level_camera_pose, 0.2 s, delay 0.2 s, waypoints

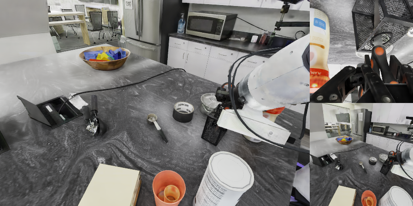R 256 284 408, 14 70 70, -94 -14 32, 36. Camera 436, 2 58 82, 100 -3 0
R564571352514570570406486532036

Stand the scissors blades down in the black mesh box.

R563575351514570570407485534000
